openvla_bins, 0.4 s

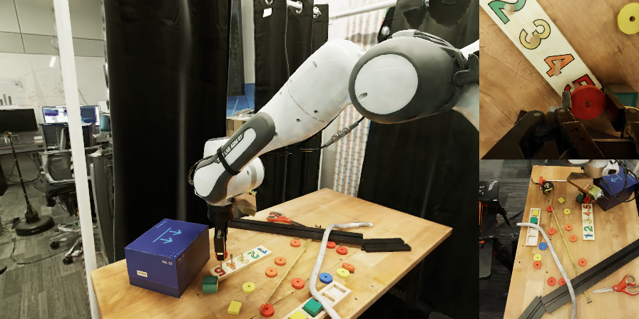R -51 277 788, 3 97 24, -3 24 -97, 36. Camera 537, -2 -97 -24

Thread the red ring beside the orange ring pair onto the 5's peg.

127 129 129 128 128 128 78
